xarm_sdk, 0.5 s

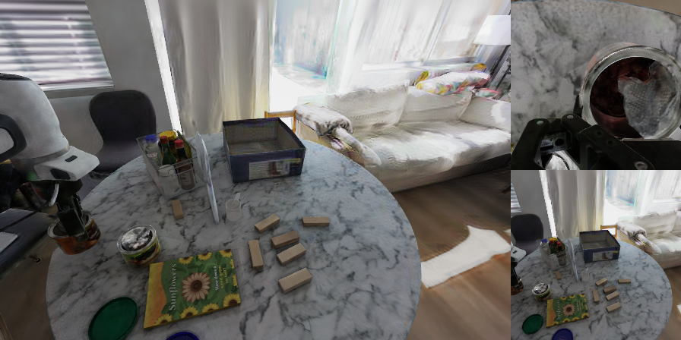R 352 79 80, -6 1 -100, 31 95 -1, 82. Camera 296 -466 504, 67 47 -57, 57 -82 1
arm.set_servo_cartesian([351.9, 78.7, 79.6, -179.5, -3.7, 162.1])
arm.set_gripper_position(796)

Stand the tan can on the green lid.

arm.set_servo_cartesian([349.8, 79.8, 92.1, -179.9, -3.9, 161.9])
arm.set_gripper_position(408)
